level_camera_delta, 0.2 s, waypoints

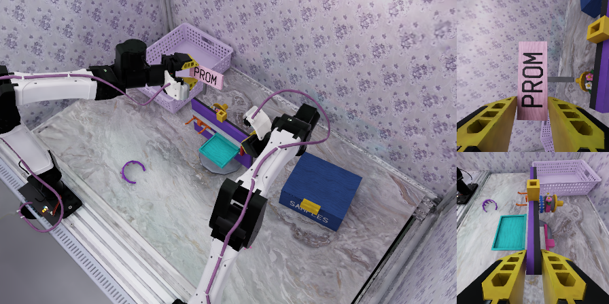R 53 881 642, -58 62 52, 67 1 74, 18. L -99 773 800, 90 24 35, -13 94 -32, 42. Camera 1057, 0 82 57, 100 1 0

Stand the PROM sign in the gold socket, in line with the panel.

R500500500500500500499 L530464449531505483494
